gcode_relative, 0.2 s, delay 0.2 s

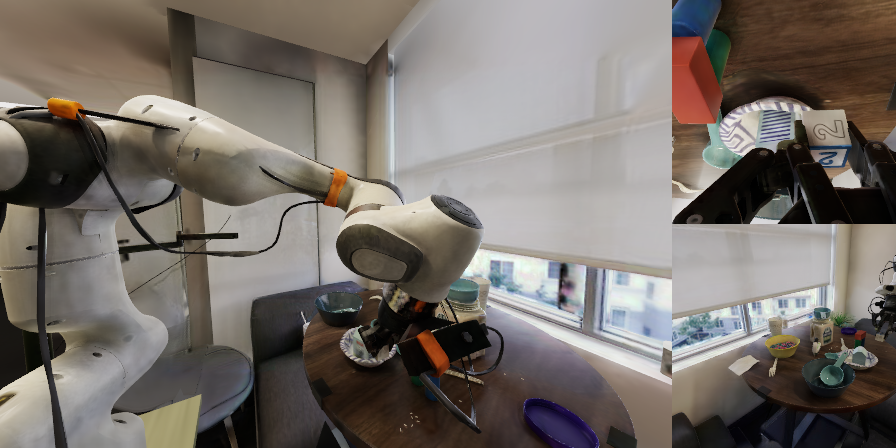R 485 -110 107, 7 51 -85, -100 6 -4, 31. Camera 216 -457 403, 43 90 -7, 90 -44 -2

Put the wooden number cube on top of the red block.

G91 G1 X17.3 Y-4.2 Z0.4 A0.0 B0.0 C0.6 S0.5
